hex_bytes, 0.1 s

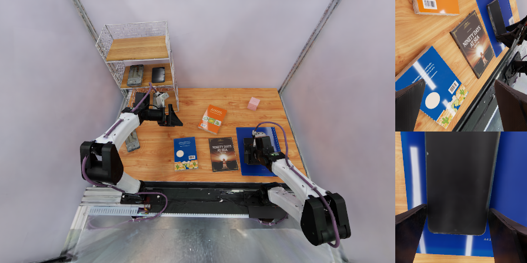R 303 830 317, 4 85 52, 100 -4 0, 76. L -118 673 447, 82 50 28, 57 -70 -42, 84. Camera 864, -1 86 51, 100 1 0

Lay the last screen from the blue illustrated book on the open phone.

800800800800800800000800800800800800800001
